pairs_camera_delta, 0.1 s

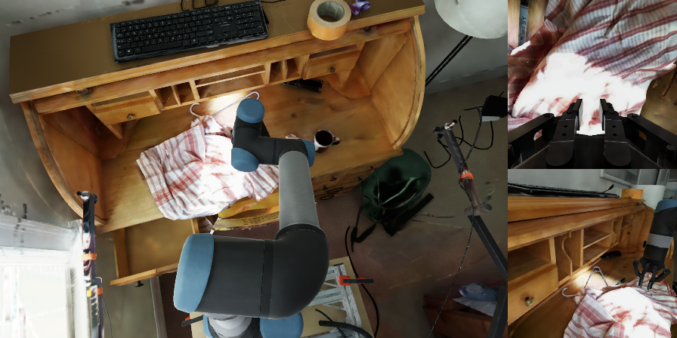R -59 -54 1039, -18 37 91, 39 88 -28, 21. Camera 1260, 0 -33 -94

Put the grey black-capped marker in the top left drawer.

position x=+12 y=-17 z=+13 rotation rx=-0.7 ry=-0.2 rz=+3.3
